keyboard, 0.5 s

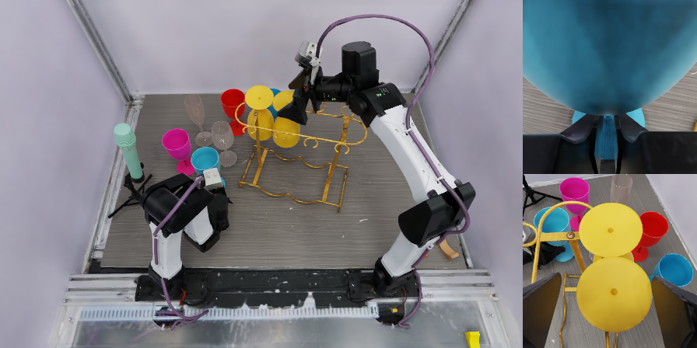R 51 595 556, -90 28 33, 32 -8 95, 87. L -183 921 498, -23 14 96, 97 -2 24, 9. Camera 965, -2 87 50, 100 2 0

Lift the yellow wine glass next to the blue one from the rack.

R> f1 L> r1 s1 x8
